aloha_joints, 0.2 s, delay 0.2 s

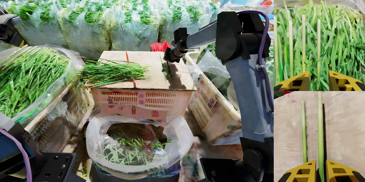R joints 10 143 110 -12 -5 23, 628 -179 35, 68 21 -70, -6 -94 -34, 8. L joints 37 117 117 -64 17 42, 417 554 205, 50 1 -87, -14 -99 -9, 18. Camera -73 -1 404, 72 2 -69, 4 -100 0
[0.642, 2.049, 2.033, -1.116, 0.290, 0.739, 0.19, 0.168, 2.497, 1.928, -0.205, -0.095, 0.410, 0.09]

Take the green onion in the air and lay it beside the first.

[0.659, 2.094, 2.076, -1.135, 0.311, 0.770, 0.20, 0.155, 2.526, 1.952, -0.155, -0.142, 0.390, 0.07]
